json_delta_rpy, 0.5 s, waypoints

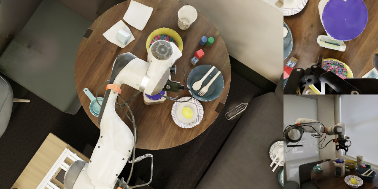R 613 70 207, 1 0 -100, -47 88 0, 88. Camera 346 -30 1481, 12 8 -99, 55 -83 0

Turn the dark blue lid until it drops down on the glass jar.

{"arm": {"position": {"x": 8.5, "y": 4.2, "z": -0.3}, "rotation": {"roll": 0.1, "pitch": 0.1, "yaw": 0.2}, "grip": 1.00}}
